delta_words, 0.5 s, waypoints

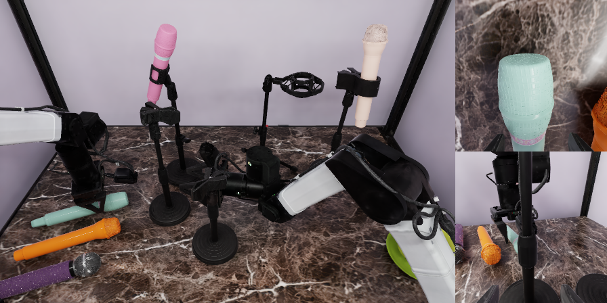R -101 524 525, -98 3 20, 20 1 98, 55. L -338 598 525, 4 100 4, 32 3 -95, 56. Camera 648, -1 64 77, 100 1 0

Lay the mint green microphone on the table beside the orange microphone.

R right 0 tipaway 0 open 1 L left 4 down 1 near 13 tipnear 4 ccw 1 open 1
